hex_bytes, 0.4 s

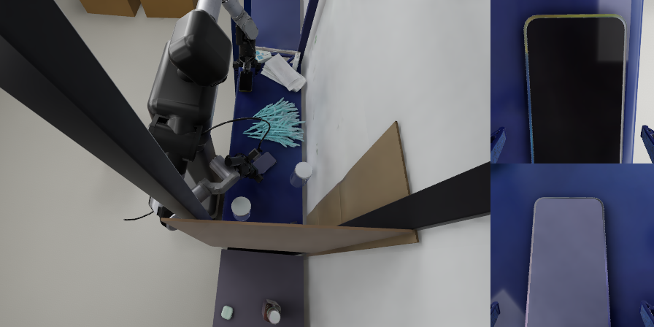R 55 1116 456, 50 74 44, 67 -1 -74, 103. L 8 1134 1057, -2 97 -25, -100 -1 6, 100. Camera 1176, 0 92 39, 100 0 0

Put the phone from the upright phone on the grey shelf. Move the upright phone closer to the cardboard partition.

7EF7FE8FB80480A802006800800800800800800051
